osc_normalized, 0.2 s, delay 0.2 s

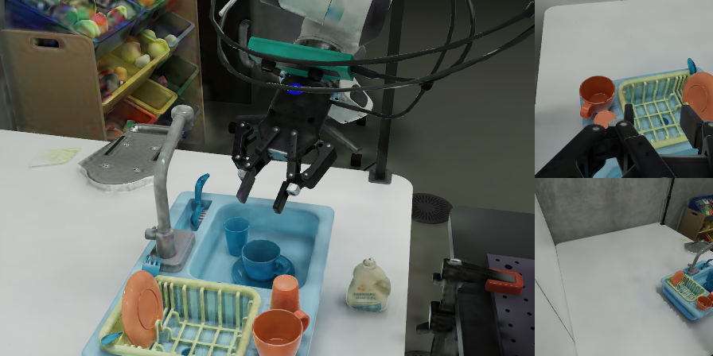R 460 -70 239, 21 80 -56, 97 -24 2, 47. Camera 322 537 640, 18 -84 -51, -98 -21 0

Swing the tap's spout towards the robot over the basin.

[0.126, -0.050, 0.061, -0.147, 0.028, 0.026, 1.00]
